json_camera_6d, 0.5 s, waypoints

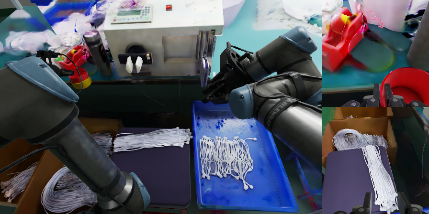R 161 -40 650, -59 37 72, 20 -79 58, 39. L -472 -179 936, 17 -18 97, 99 5 -16, 10. Camera 700, -9 -61 -79
{"right": {"position": [0.161, -0.040, 0.650], "rotation": [-0.781, -0.488, -0.389, 0.203, -0.788, 0.581], "gripper": 0.039}, "left": {"position": [-0.472, -0.179, 0.936], "rotation": [0.015, -0.982, -0.188, 0.986, 0.046, -0.162], "gripper": 0.010}}

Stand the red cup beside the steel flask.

{"right": {"position": [0.161, -0.040, 0.650], "rotation": [-0.781, -0.487, -0.390, 0.203, -0.789, 0.580], "gripper": 0.039}, "left": {"position": [-0.482, -0.261, 1.029], "rotation": [-0.028, -0.983, -0.184, 0.993, -0.006, -0.118], "gripper": 0.000}}
